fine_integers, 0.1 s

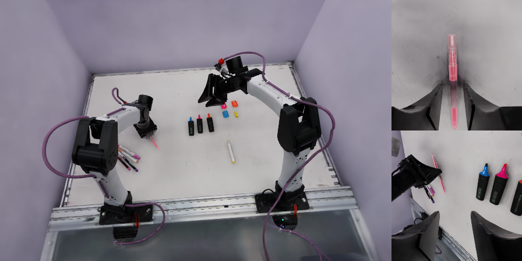R 400 -33 168, 25 72 -64, 7 -68 -73, 45. L 347 234 16, 30 17 -94, 51 -86 0, 28. Camera -137 27 889, 48 -2 -87, -7 -100 -2
40046,-3326,16773,-22893,441,-3348,4484,34684,23397,1628,-29050,-7925,-5122,2847

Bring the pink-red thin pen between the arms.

40044,-3327,16771,-22915,461,-3335,4550,34406,23497,320,-28995,-7856,-4705,2772
